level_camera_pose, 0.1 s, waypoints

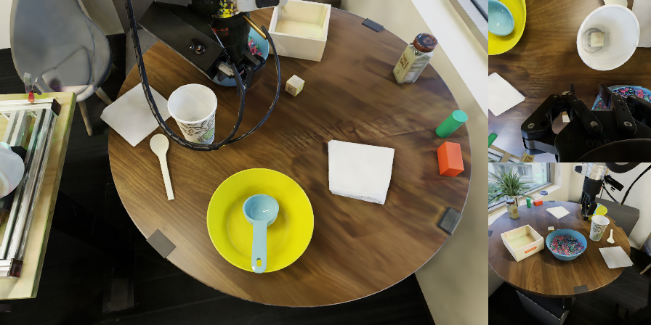R -20 439 389, 5 100 1, -72 3 69, 47. Camera 563, 0 89 46, 100 0 0
R495610347505600501428503569047

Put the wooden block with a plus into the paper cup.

R510612355506600507428500569047
